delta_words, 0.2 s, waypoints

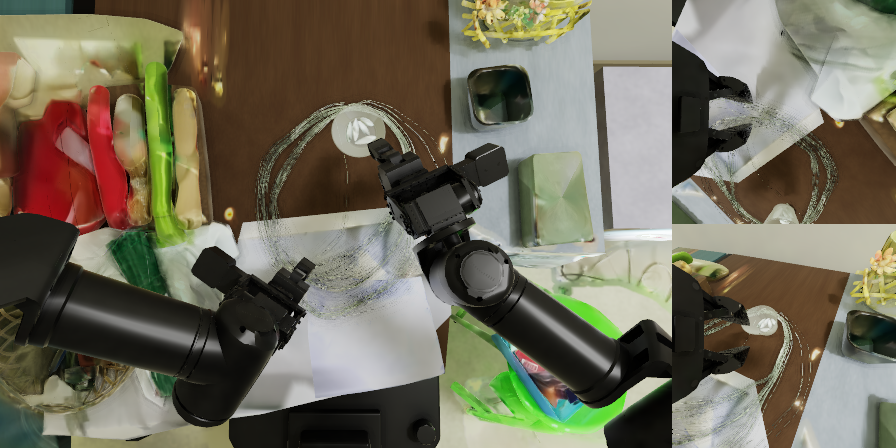R 77 758 190, -20 87 45, 36 50 -79, 41. L -67 821 -16, 12 97 21, 55 -24 80, 39. Camera 852, 0 99 11, 100 0 0

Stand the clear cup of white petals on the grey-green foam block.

R left 1 down 5 away 3 tipnear 1 open 1 L right 1 near 2 tipaway 0 close 39
